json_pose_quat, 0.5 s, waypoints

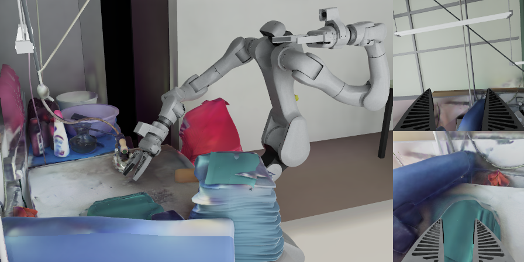R 670 90 187, 65 30 -69, 32 -94 -11, 69. L 203 432 744, 100 9 -1, 9 -99 -11, 119. Camera 986 1676 956, -33 -88 -34, -94 35 0
{"right": {"position": [0.670, 0.090, 0.187], "rotation": [0.111, -0.911, -0.129, -0.374], "gripper": 0.069}, "left": {"position": [0.203, 0.432, 0.744], "rotation": [0.070, -0.711, 0.010, -0.700], "gripper": 0.119}}

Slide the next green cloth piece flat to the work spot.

{"right": {"position": [0.665, 0.048, 0.131], "rotation": [0.092, -0.932, -0.070, -0.343], "gripper": 0.070}, "left": {"position": [0.203, 0.431, 0.744]}}
